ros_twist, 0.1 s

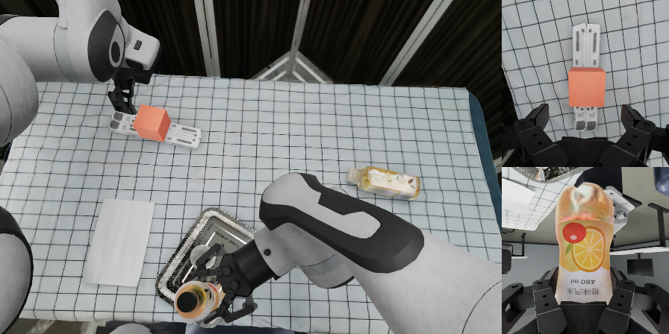R 141 81 201, -55 77 -33, -82 -58 3, 57. L 582 290 185, 0 0 -100, -99 15 0, 85. Camera 167 0 845, 36 1 -93, 8 -100 2

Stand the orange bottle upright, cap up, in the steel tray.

right_twist: {linear: {x: -0.003, y: 0.001, z: -0.156}, angular: {x: 0.00, y: 0.00, z: 0.00}}
right_gripper: {position: 0.017}
left_twist: {linear: {x: 0.000, y: 0.000, z: 0.000}, angular: {x: 0.00, y: 0.00, z: 0.00}}
left_gripper: {position: 0.085}
